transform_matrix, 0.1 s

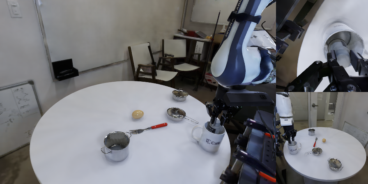R 303 -69 124, 0 -3 -100, 76 65 -2, 31. Camera 245 531 513, 54 -70 -47, -78 -63 5
matrix: -0.653 0.757 0.003 0.303 0.757 0.653 -0.030 -0.069 -0.025 -0.017 -1.000 0.124; gripper: 0.031

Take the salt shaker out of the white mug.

matrix: -0.654 0.756 -0.005 0.296 0.756 0.654 0.007 -0.053 0.008 0.001 -1.000 0.198; gripper: 0.000
